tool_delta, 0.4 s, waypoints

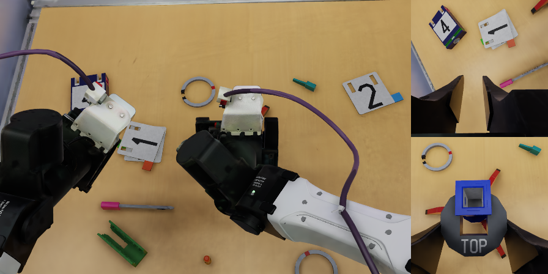R -17 742 347, 4 49 87, 100 1 -5, 76. L -253 663 310, 16 64 75, 77 39 -50, 28. Camera 854, -9 90 43, 99 10 0

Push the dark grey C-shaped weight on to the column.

R501498521500499498486 L500500500500500500501
